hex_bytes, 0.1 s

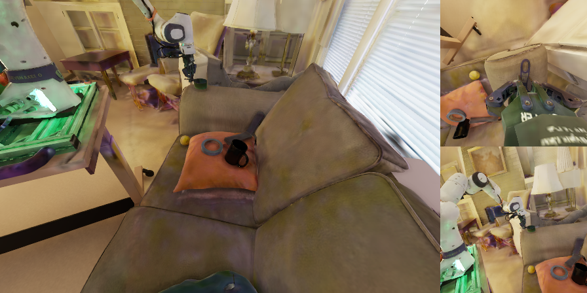R -193 400 1096, 0 100 2, 43 -2 90, 21. Camera 685, 1 68 74, 100 -1 0

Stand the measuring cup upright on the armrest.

80480581D8008007F9FF3
